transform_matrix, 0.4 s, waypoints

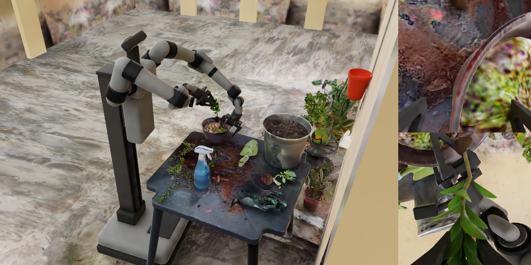R 303 266 257, 74 28 -60, -10 94 33, 25. L 384 275 81, -38 -32 -87, -93 12 36, 81. Camera 807 -1468 1299, -26 78 -56, 95 32 0
right matrix: -0.660 -0.096 0.745 0.303 0.185 0.940 0.285 0.266 -0.728 0.326 -0.603 0.257; gripper: 0.025
left matrix: 0.010 -0.926 -0.377 0.384 -0.940 0.120 -0.319 0.275 0.340 0.358 -0.870 0.081; gripper: 0.081

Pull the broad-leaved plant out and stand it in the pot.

right matrix: -0.657 -0.080 0.749 0.305 0.192 0.944 0.270 0.264 -0.729 0.321 -0.605 0.258; gripper: 0.023
left matrix: 0.021 -0.925 -0.379 0.378 -0.950 0.100 -0.297 0.279 0.313 0.366 -0.877 0.072; gripper: 0.080
